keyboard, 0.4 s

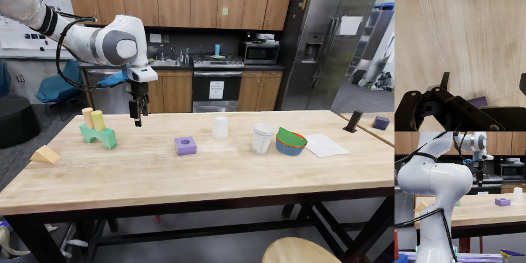R -200 341 651, 0 100 -2, 4 2 100, 88. Camera 470, 1 51 86, 100 -3 0

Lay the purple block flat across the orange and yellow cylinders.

> d88 f43 s6 q9
